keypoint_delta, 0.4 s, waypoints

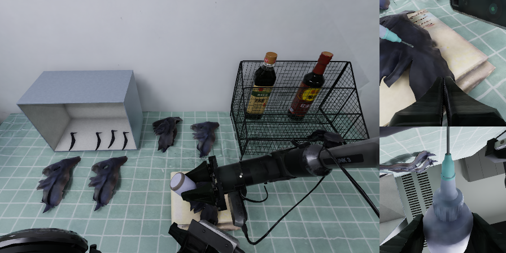R -2 436 222, -96 25 -10, 5 -23 -97, 43. L 54 529 169, 44 52 73, 86 -1 -51, 0. Camera 561, 1 72 69, 100 -1 0

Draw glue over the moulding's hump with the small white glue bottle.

R498505510499498495500506505 L500500500
